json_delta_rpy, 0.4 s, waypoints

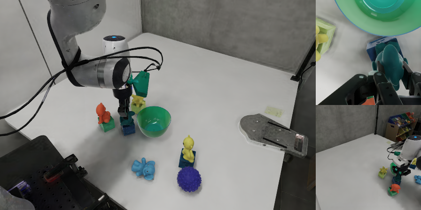R 492 138 104, 0 -1 -100, -75 -66 0, 28. Camera 146 -377 718, 53 51 -68, 69 -72 1

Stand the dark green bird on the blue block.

{"arm": {"position": {"x": 1.1, "y": 0.7, "z": -0.1}, "grip": 0.77}}
